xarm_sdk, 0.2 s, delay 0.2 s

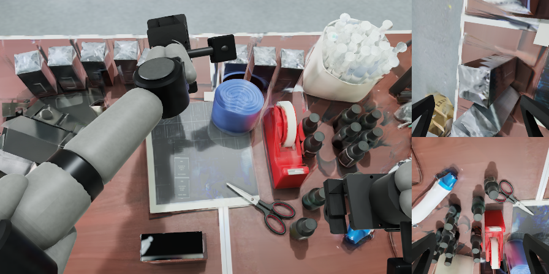R 312 -180 222, 1 0 -100, -1 100 0, 89. L 631 80 124, 56 -8 -83, -82 -16 -54, 89. Camera 228 63 745, 36 -5 -93, -3 -100 4
right.set_servo_cartesian([311.6, -179.9, 221.7, -180.0, 0.6, -179.5])
right.set_gripper_position(841)
left.set_servo_cartesian([631.4, 79.7, 124.3, -146.6, -8.7, -85.0])
left.set_gripper_position(843)

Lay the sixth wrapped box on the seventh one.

left.set_servo_cartesian([640.3, 70.9, 129.3, -145.6, -8.7, -85.6])
left.set_gripper_position(849)
